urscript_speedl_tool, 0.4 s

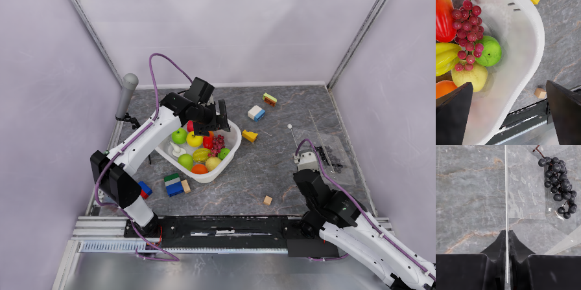R 307 729 281, 16 54 83, 92 -38 7, 2. L -21 639 429, 39 83 39, 91 -40 -6, 81. Camera 853, -3 87 50, 100 3 0

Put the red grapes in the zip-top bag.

speedl(in_tool([0.000, 0.000, 0.000, 0.00, 0.00, 0.00]), a=5) # right
rq_move(255) # right
speedl(in_tool([-0.009, -0.052, 0.026, 0.07, 0.00, 0.05]), a=5) # left
rq_move(9) # left
